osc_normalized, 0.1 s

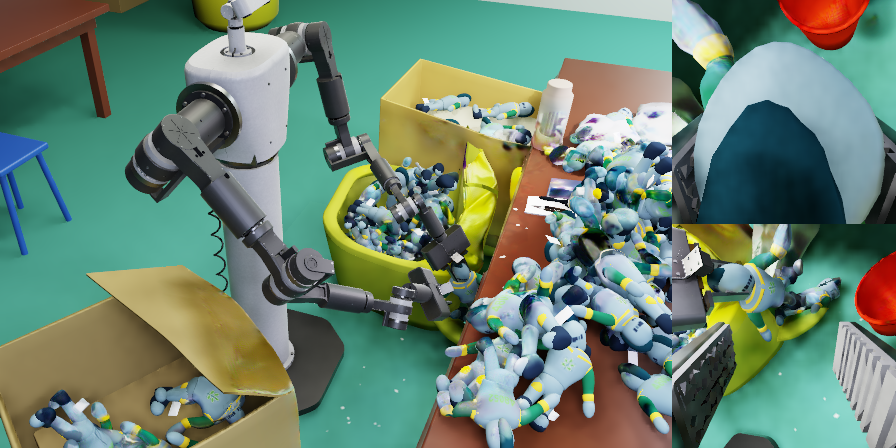R 599 -19 490, 24 77 -59, 60 -59 -53, 46. L 612 221 397, 54 1 -84, -57 -73 -37, 45. Camera 824 -1538 1767, -28 78 -56, 94 34 0

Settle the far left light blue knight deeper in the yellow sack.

[0.000, 0.000, 0.000, 0.000, 0.000, 0.000, -0.10, 0.015, 0.020, 0.004, -0.006, 0.000, 0.009, 1.00]
